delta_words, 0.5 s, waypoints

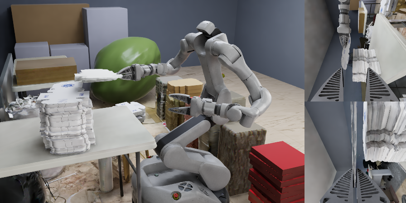R -193 479 1758, -64 -8 -76, 2 99 -12, 7. L 101 572 1552, -91 0 41, 0 100 0, 69. Camera 814, 0 34 94, 100 0 0

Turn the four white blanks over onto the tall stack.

R left 120 up 11 near 115 tipaway 3 cw 5 close 5 L right 1 down 3 tipaway 0 open 1
